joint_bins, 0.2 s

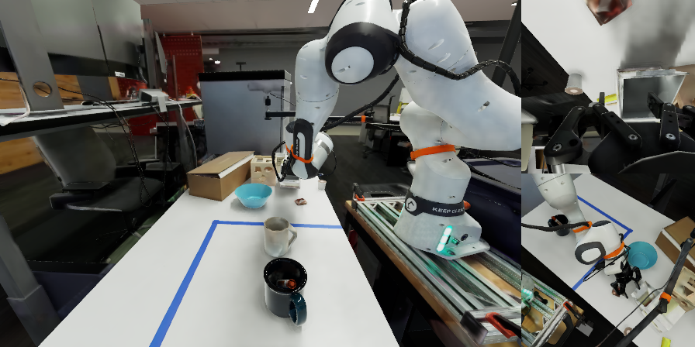R joints 18 49 -58 -145 17 182 67, 258 -462 123, -22 -61 -76, 93 -36 2, 66. Camera 498 482 496, -5 -93 -36, -100 6 -1

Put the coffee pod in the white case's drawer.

108 113 131 125 122 129 117 193
